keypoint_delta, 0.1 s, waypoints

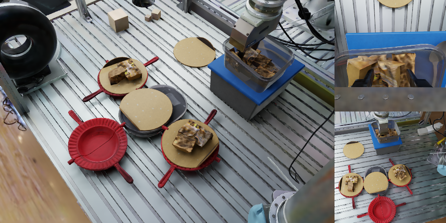R 248 564 628, 0 100 1, 76 -1 65, 57. Camera 729, 2 81 59, 100 -2 0

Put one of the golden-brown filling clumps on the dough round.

R500498500504499502496499498
